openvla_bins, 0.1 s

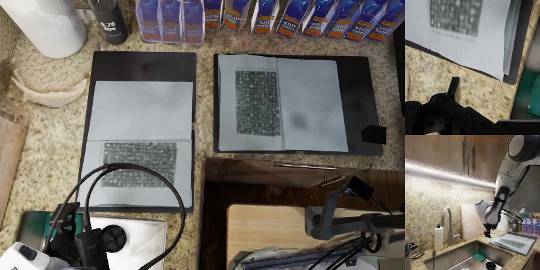R -284 196 708, -7 -34 94, 6 94 34, 80. Camera 850, 2 -28 -96

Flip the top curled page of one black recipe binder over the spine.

126 129 135 132 128 128 127
